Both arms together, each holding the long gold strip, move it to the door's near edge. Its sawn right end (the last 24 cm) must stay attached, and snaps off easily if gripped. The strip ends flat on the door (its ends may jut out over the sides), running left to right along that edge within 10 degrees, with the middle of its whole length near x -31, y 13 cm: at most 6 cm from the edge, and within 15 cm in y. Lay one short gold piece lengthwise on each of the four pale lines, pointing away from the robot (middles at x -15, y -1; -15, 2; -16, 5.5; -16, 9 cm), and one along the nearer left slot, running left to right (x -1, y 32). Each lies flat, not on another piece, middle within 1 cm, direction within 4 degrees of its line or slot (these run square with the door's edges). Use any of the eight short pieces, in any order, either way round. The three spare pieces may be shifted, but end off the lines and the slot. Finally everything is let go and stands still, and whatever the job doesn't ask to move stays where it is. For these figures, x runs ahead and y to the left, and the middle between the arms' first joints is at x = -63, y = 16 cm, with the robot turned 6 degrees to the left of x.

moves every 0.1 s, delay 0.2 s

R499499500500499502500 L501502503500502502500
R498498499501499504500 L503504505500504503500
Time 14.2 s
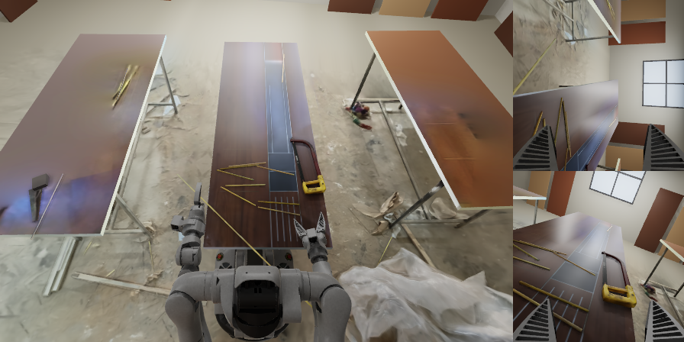C555 R570794392499536593593467514119e548762227 L440776409499530595502405530119e444790252

R496495499502498507500 L507506511500508505500
R494493498503496510500 L508508515500510508500e460500514
R493491498504495513500e507502500 L511511519500513511500e449497520
R493489498505495515500e511503499 L513512522499516512500
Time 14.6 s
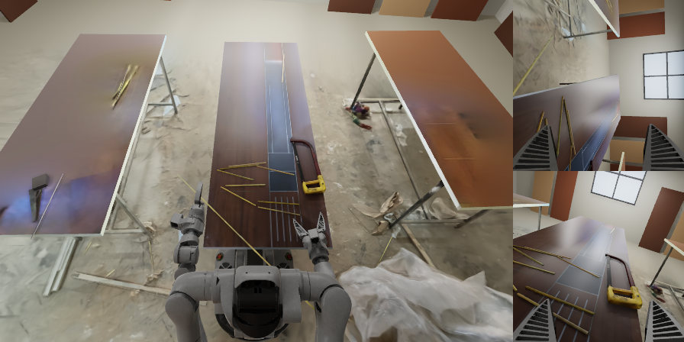C555 R569793391493535593595475516119e548762227 L441778412504531595509405530119e438790255

R490489497504494515500 L513513523499517513500
R490489497504494515500 L513512523500516513500
R490488498504493515500 L514511523500516513500e450482530
R491488498504493515500e519509502 L514511522500517512500e449477533
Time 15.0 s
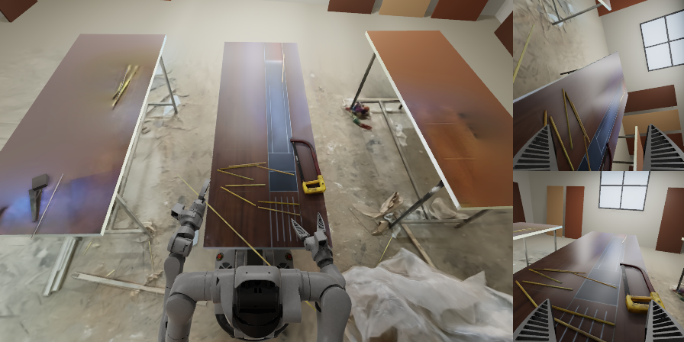C555 R565790389479528594597495523119e551764228 L445784420518534592530409528119e419788264

R490487499504493515500e524508501 L513511522500517513500
R487489498503492514500 L513511522500517513500
R486488498503491513500 L514509522501517512500
R486489498502490513500 L514509521501517512500e468471541
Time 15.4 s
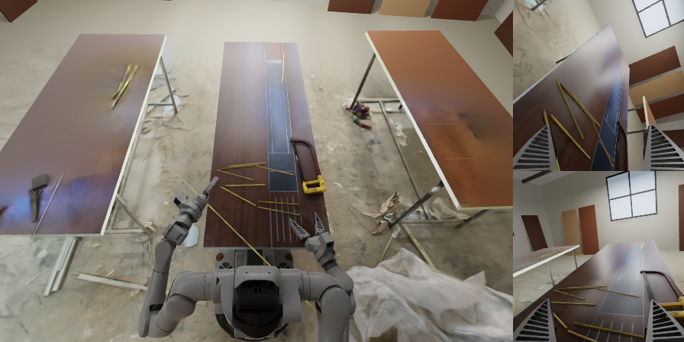C555 R561786388465517592593515533119e556768230 L451789429533538586550415519119e402781277

R484492498500489513500 L514508520500517512500e471468543
R482492498500488513500 L512508520500517512500
R478493498499486510500 L512505521501516512500
R477495498497485508500 L512504521501516512500
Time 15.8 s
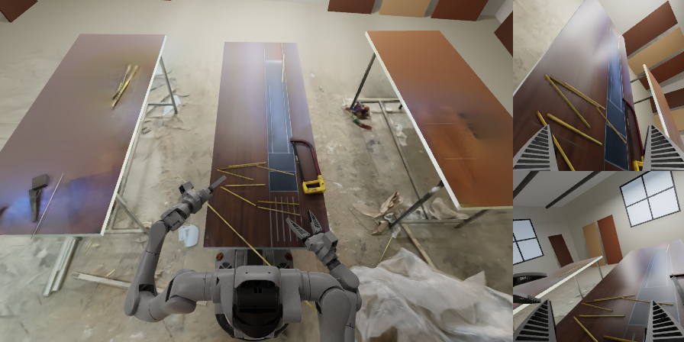C555 R555780387450506586583531546119e563774234 L458794437546545577565425505119e391771293

R474496498495484504500 L511502522502516512500
R473498499494483500500 L509500523502516511500
R473501499493483496490 L510499522502516511490
R475504499492485493490 L509496522503516511490
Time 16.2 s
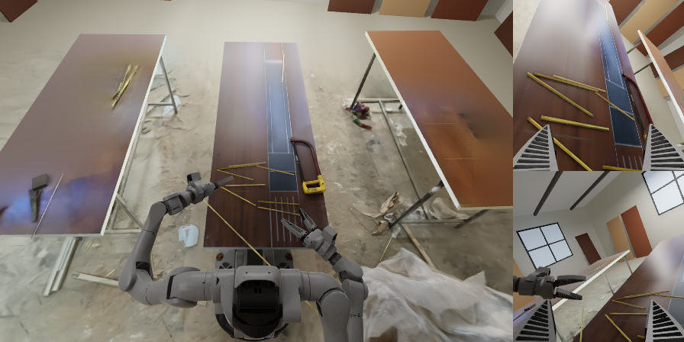C555 R546778387433505574569541560119e576780242 L465799444556553564575435488119e387761312

R477506499492486491487 L511495521503517510487
R478506498492487489493 L512495520502517510493
R480508499492488488488 L514494518502517510488e512468546
R481509498493489487492 L515492517502517509492e513463543
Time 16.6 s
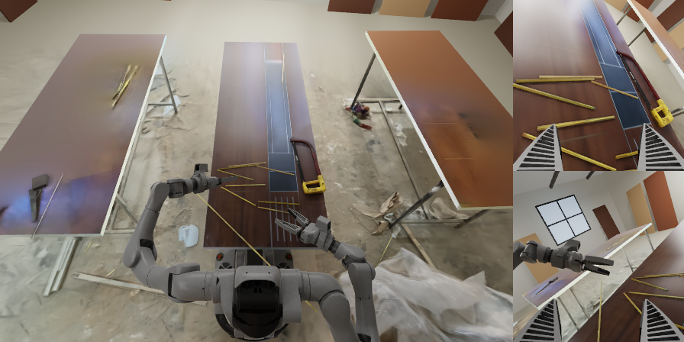C555 R536779386421518558560542568103e594784256 L471803450560562550579448469103e389752330

R484510499493489486488 L510490518503516509488
R485511499492490486492 L513491516503516509493
R486512499492491485488e543474557 L515493512502517508488
R488511500493491485492e545460553 L514493511502517508492e522457533
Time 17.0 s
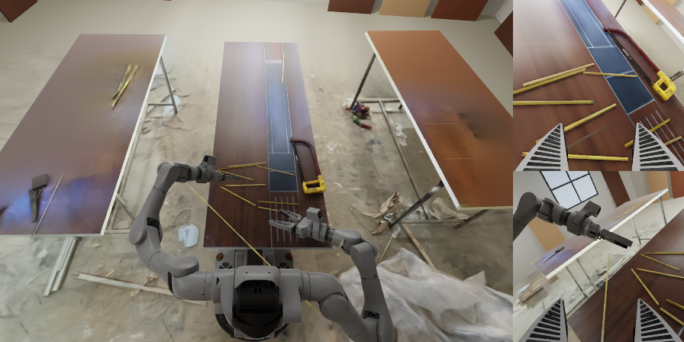C555 R528783386418537543556541572087e609783275 L476806455561571536576459450087e396740347

R491515500493491484488 L512491512503517508488e524458529
R492514501493492484492 L510487515505516508493
R493514502493492484488e533428551 L511491509504517508488
R494511505495493484492e531401547 L510496504503518508492
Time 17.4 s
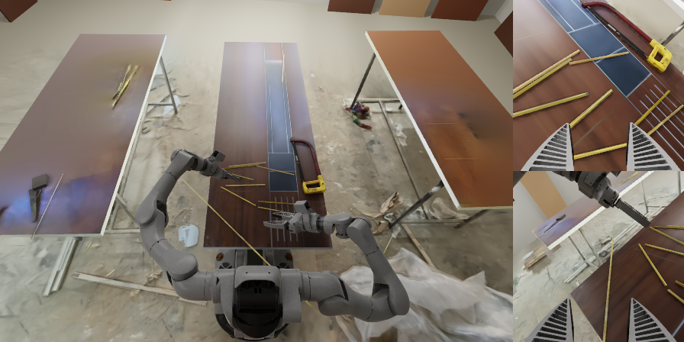C555 R521789384422556526554540574070e624769297 L481809456558579521566469432071e405727360

R494509509496494484488 L507497501503518508488
R496508513497495483492 L506499499503517508492
R488503511496492483488e465522593 L502502495503518508488
R481505503494488480492e455512605 L500504492503518508492
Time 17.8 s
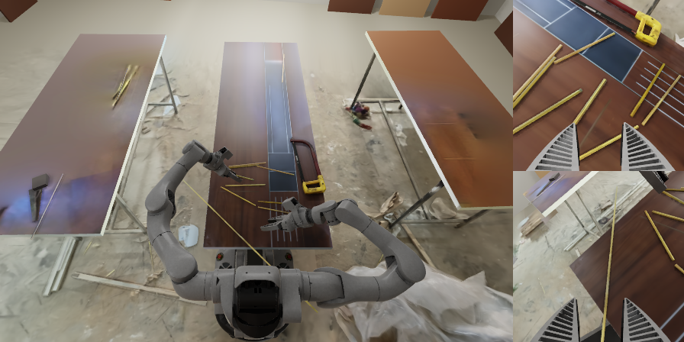C555 R518797382431571513555540574054e632746314 L484810456552585509551478417055e415719368

R477507500494484477488e449494609 L495506488503518508488
R478509499494483474493e446475605 L492508485503518508492
R481511501495483473488e444460597 L488510482503518508488e500487499
R485513505496485474492e443452584 L484511480503518507493e497486497
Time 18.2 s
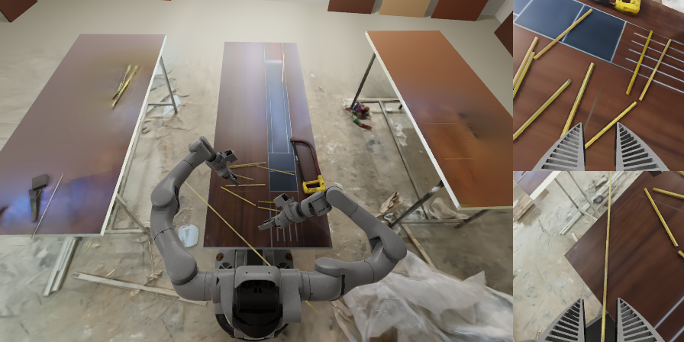C555 R513803382441581501557541571038e623751335 L482814451542591500531486406038e421715370

R487515507496488475493e443450570 L481507482504518506494
R486512509497491479500e443454555 L479509480503518506500
R488502510500495490500 L485507486502511504500
R487508505499497491500 L485508486502511503500
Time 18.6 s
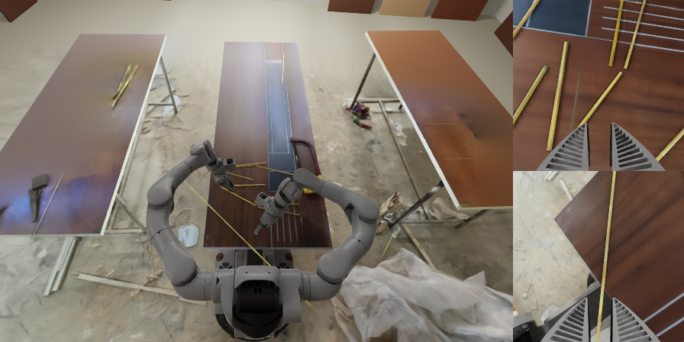C555 R507812379469594483557532576027e605740361 L476820442532595494507491401027e419711369

R487521498496498487500e457477522 L478513482502515504500e491492494
R487515500498498490500e463475518 L483511485501512503500e496489496
R482514503502500493500 L488503491503511501500
R483525500502501491500 L485507487503513502500
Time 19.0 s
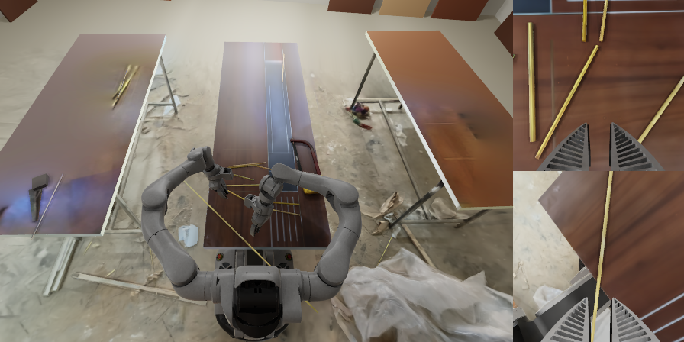C555 R504819378486596478558526577026e589731372 L468826434524597490489492401027e415711367

R484526497502501491500e463487509 L483510486502512503500
R484526497508503496500e483484504 L482512486502514502500
R483525501513504500500 L481514485502516502500e496494497
R489518498509503501500 L486510487501511501500e501492499
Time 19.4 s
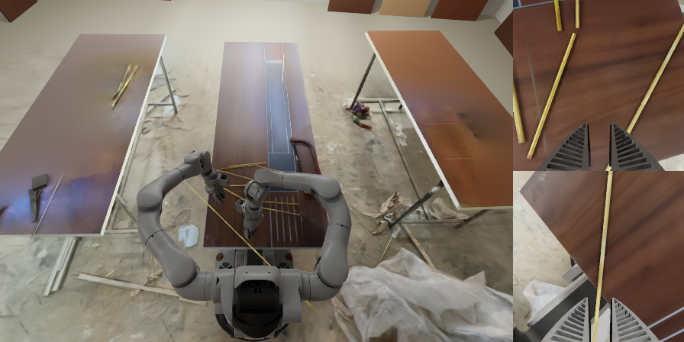C555 R499828377496598480561518577026e577727375 L463829428520598490473495404027e412709365

R494514499509504503500e508490499 L493503495502511500500
R496513500510504504500e514485498 L493505495502513500500
R494507502510503505500 L489509493502513501500
R496505503510503506500 L491509493501512501500
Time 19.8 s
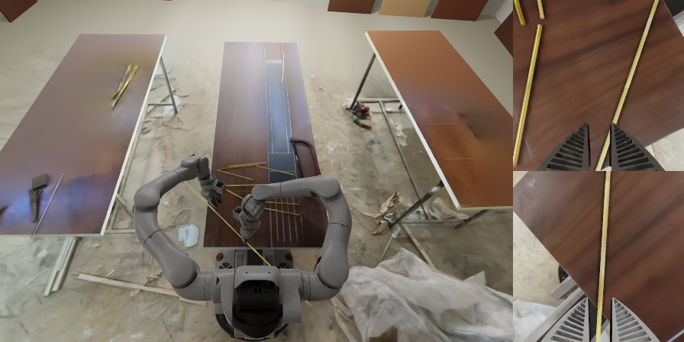C555 R496836377494600495564508576026e579724375 L457833423516598488456496410027e411708364

R498506502509503505500e513491497 L494509494501511500500e505497503
R499506499507503505500e508487498 L495508496501509500500e507495503
R496500504507501504500 L500501501502508499500
R497499502504501503500 L500500501501506499500
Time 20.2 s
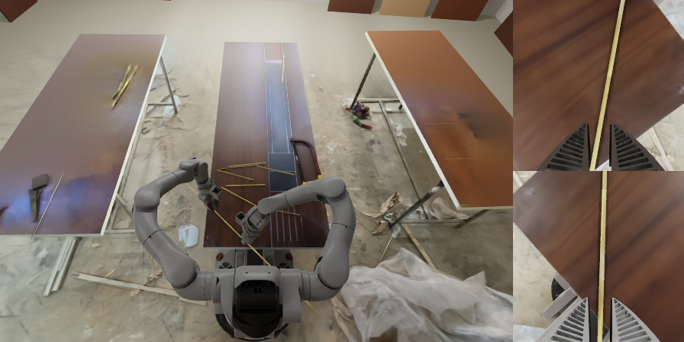C555 R495839377487599507567503574026e584722374 L453838419512598487442496419027e411708364

R499501502504502503500 L498503500501506500500
R500503502506502504500e503490499 L498505499501507500500
R499504500506502504500e501487499 L499506498501508500500e508497504
R496499503506501504500 L499505499501507500500e509496504
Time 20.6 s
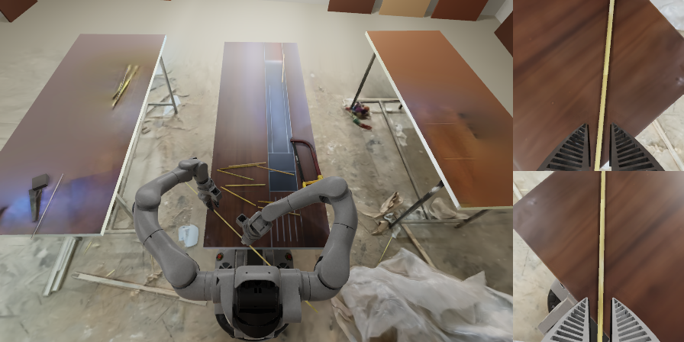C555 R494839377483598514568501574026e586720373 L453838419512598487435498424027e413707365

R497499502505501503500 L503500503502506499500
R499500501502501502500e499494500 L502500502501503499500
Re498493500
R498498503
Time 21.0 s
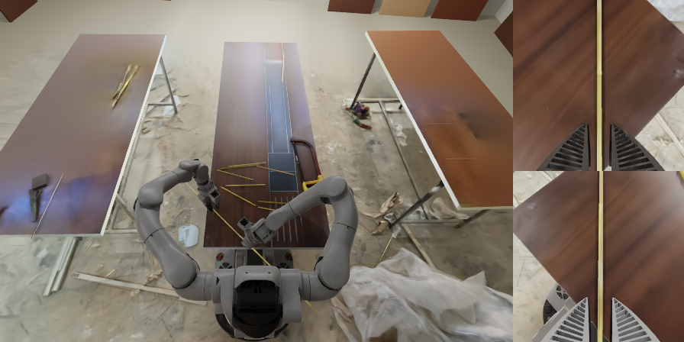C555 R494839377479596521568499573026e587718373 L453840418511599488429499430027e415707366

R499499502
hold
hold
hold
hold
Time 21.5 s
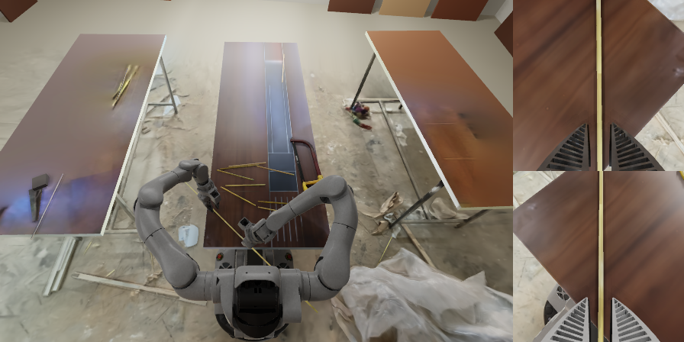C555 R494839378479595521569499573026e586716373 L453840419511599488428499430027e415707366

R501502500499500498500 L500502500
R501504500497500497500 L500503500
R500506500495499495500 L500506500
R502508498494498493500e475487505 L500507500
R502506498496498494500e477486504 L500506500
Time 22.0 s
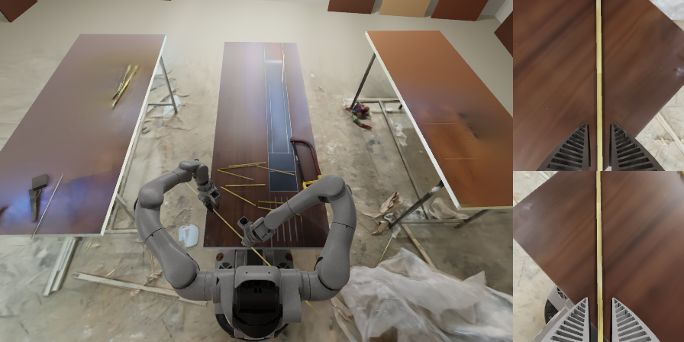C555 R494840378481596519570500571026e584715374 L453841419511599488428500430027e415708366

R503504500497498495500 L500505500e507498503
R503505498496498495500 L500505500e507497503
R502505498497498497500 L503501503
R501505497 L503502501
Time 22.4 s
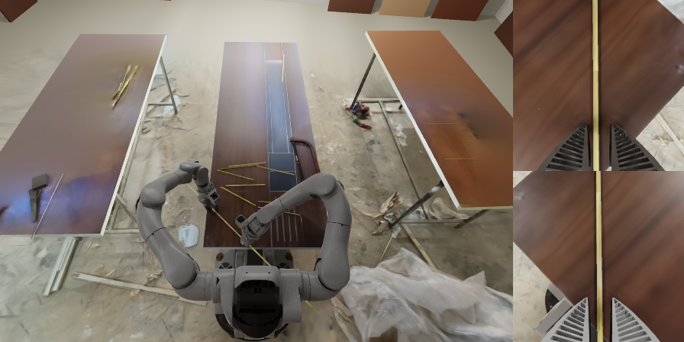C555 R494843378488598513570499572026e577712375 L452844418510599487428499430027e416709367

R502505495499499499491e494496500 L502503500500499500490
R503505496500499499491e493495500 L502503499500500500490
L501501500
L501501499
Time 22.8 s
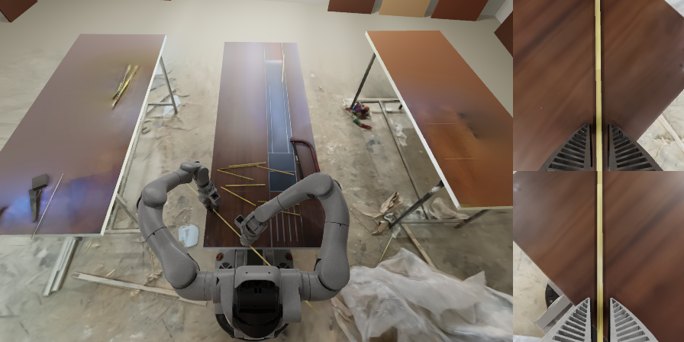C555 R494845378489599511569500572019e575712375 L452845419511599488428499430019e417709368

hold
hold
R500501500
hold
hold
hold
hold
hold
R499501500 L500501500
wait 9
R500501500500500500483 L499501500500499500484
R500501500500500500483 L499501500500499500484
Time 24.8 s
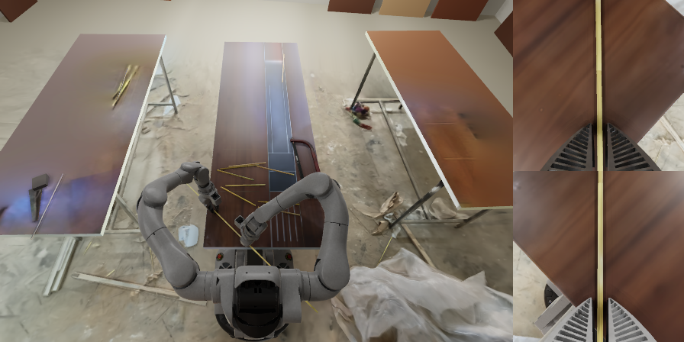C555 R494845378489599511569499573016e574712375 L453845419511599488428499430016e418709368

R500500500500500500494 L499500500500500500494
R500500500500500500494 L499500500500500500494
R500500500500500500494 L499500500500500500494
hold
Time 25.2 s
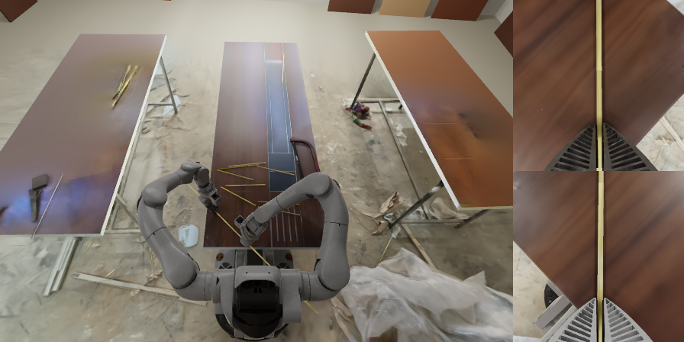C555 R494845378489599511569499573006e574711375 L453845419511599488428500430006e417708368

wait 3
R500497500 L499498500
R500495500 L499496500
R504489500500498500494 L501490497500498500494
R508485499500496500494 L502486493500496500495
R520484499500491500494 L508485484499491500495
R531486499500487499494 L512486477499487500495
R537489499500485499494 L517487472500485499495
